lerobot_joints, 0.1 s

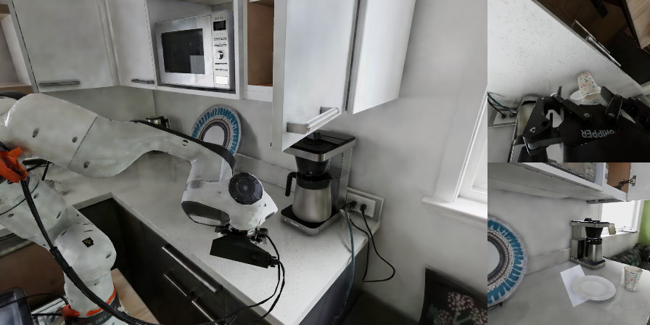R joints 6 -27 -49 -146 21 126 -87, 379 -198 125, 38 45 -81, -58 79 17, 87. Camera -80 -705 643, 64 68 -36, 72 -69 -2
{"j1.pos": 6.0, "j2.pos": -26.6, "j3.pos": -49.0, "j4.pos": -146.1, "j5.pos": 21.1, "j6.pos": 125.8, "j7.pos": -86.8, "grip.pos": 100}

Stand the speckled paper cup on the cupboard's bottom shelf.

{"j1.pos": 17.9, "j2.pos": -24.1, "j3.pos": -65.1, "j4.pos": -143.8, "j5.pos": 30.3, "j6.pos": 120.9, "j7.pos": -106.7, "grip.pos": 100}
